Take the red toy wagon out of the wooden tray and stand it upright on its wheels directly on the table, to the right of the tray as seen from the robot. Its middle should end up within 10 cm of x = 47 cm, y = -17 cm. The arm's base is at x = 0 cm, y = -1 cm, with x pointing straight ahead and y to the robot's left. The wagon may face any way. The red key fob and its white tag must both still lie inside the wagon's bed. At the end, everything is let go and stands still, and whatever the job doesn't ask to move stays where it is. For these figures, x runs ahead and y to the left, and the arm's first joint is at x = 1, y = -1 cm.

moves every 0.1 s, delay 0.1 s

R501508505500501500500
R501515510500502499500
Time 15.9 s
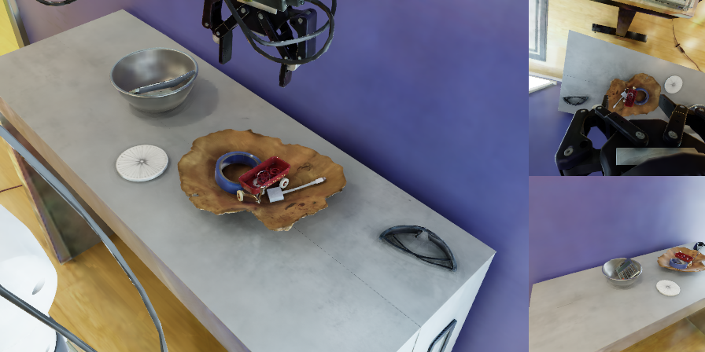C544 R499608404492599494414496551088e428514319

R502527518501504499500
R502536525501505498500
R502539527501506498500
R501541529501506499500
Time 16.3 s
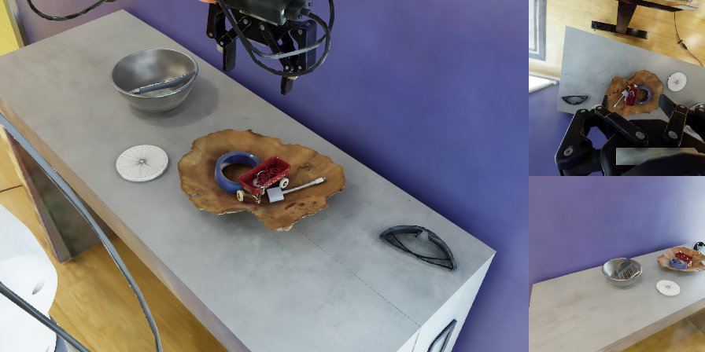C544 R499615408493600495415497553088e431514322

R501541530501506499500
R502541531502507499500
R502541532502507499500
R502542532502507499500
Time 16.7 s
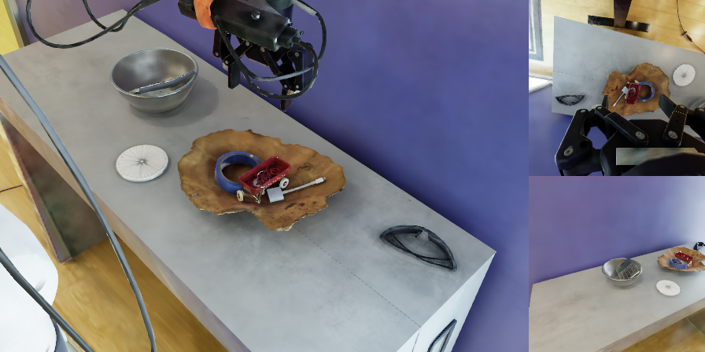C544 R500627415495600496418498557088e436514330

R502542532502507499500
R502542532502507499500
R503541533501507499500
R504541534501507498500
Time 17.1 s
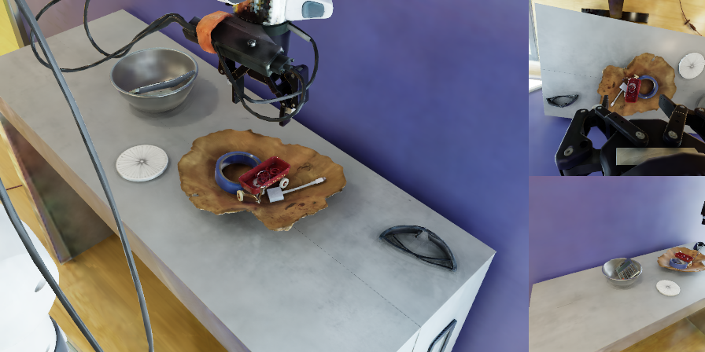C544 R500640423496600497421499561088e442516339

R505541534501507498500
R506542534501507498500
R507543532501507498500
R508541529500506498500
